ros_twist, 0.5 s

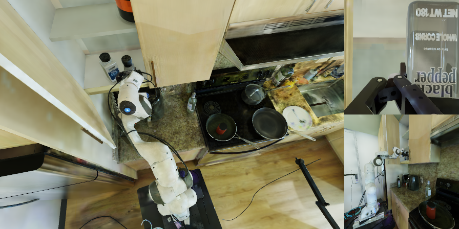R 728 51 745, 92 -13 -37, 14 99 1, 55. Camera 54 12 1446, 42 -13 -90, -31 -95 0

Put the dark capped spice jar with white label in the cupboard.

twist: {linear: {x: 0.042, y: -0.006, z: -0.029}, angular: {x: 0.00, y: 0.00, z: 0.00}}
gripper: {position: 0.015}
